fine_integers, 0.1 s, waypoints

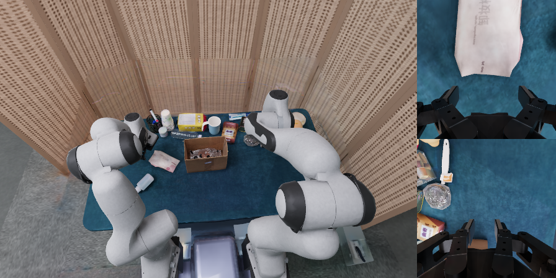R 438 -266 266, 0 0 -100, -100 -6 0, 30. L 528 360 54, -1 0 -100, -92 38 1, 85. Camera -181 17 1224, 56 -1 -83, -4 -100 -1
43810,-26572,26576,22832,-21570,89,3019,52815,36032,5392,17422,-26050,-42,8487

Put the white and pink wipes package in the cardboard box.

43824,-26558,26496,22850,-21602,118,2974,53694,36526,2625,17565,-26026,-84,8500
